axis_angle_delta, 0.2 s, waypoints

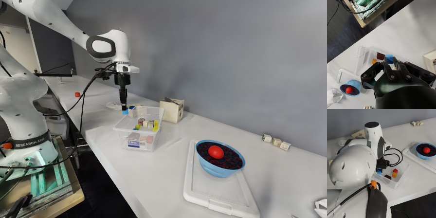R 353 -178 163, -4 -8 -100, 50 86 -9, 28. Camera 63 -749 370, 67 67 -32, 71 -70 5

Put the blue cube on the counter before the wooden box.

position: -1.1 5.1 0.3; rotation: 0.17 0.05 0.98 5.8; gripper: 0.0
